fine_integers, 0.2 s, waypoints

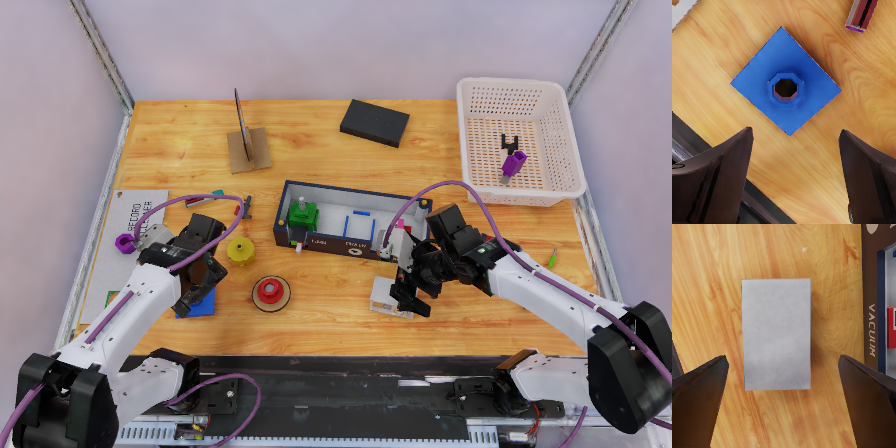R 200 -114 83, 14 63 -77, 97 -23 -1, 84. L 189 298 76, 33 35 -88, 77 -63 3, 66. Camera -171 17 974, 50 1 -87, 1 -100 0
20000,-11424,8271,-20457,-16104,-7330,8359,18859,29842,7584,-25951,-12467,-6845,6587

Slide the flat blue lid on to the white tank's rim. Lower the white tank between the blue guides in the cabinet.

19314,-12224,6887,-20322,-16014,-7474,8456,18356,30527,7293,-25533,-12390,-6799,6584
